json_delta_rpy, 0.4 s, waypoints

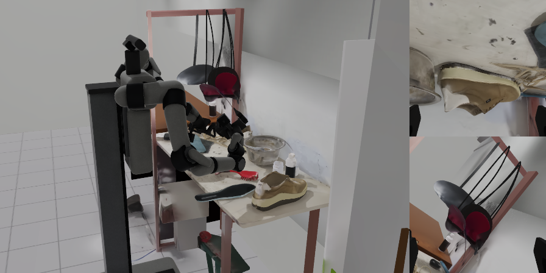R 379 -51 298, 4 90 43, 72 -32 61, 89. L 364 143 153, 58 26 -77, -45 89 -4, 89. Camera -363 -1632 837, 35 87 -34, 93 -37 0

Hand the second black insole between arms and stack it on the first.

{"right": {"position": {"x": 0.0, "y": 0.0, "z": -0.1}, "rotation": {"roll": 0.1, "pitch": 0.0, "yaw": 0.0}, "grip": 1.00}, "left": {"position": {"x": -10.5, "y": -63.8, "z": 40.1}, "rotation": {"roll": 14.5, "pitch": -7.6, "yaw": -21.9}, "grip": 1.00}}
